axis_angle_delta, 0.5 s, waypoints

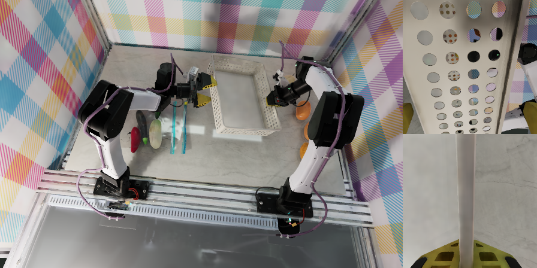R 386 -240 98, 6 49 -87, 24 -85 -47, 5. L 366 5 170, 18 -97 -15, -5 -16 99, 100. Camera -185 3 860, 47 3 -88, 10 -100 2

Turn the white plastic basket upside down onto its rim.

right position: 0.0 0.0 -0.2; rotation: -0.31 0.67 -0.67 0.7; gripper: 0.0
left position: 1.6 -1.7 -0.8; rotation: 0.08 0.58 0.81 2.2; gripper: 10.0
